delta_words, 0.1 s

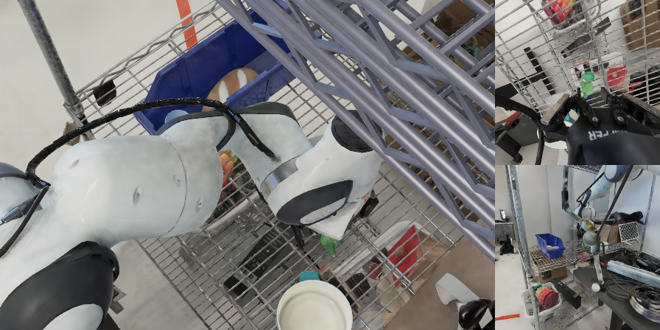R 149 1090 422, 2 100 -1, 95 -1 33, 52. Camera 1140, 0 89 45, 100 0 0

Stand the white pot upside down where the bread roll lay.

R left 14 up 50 near 11 tipnear 10 cw 4 tipright 1 close 1
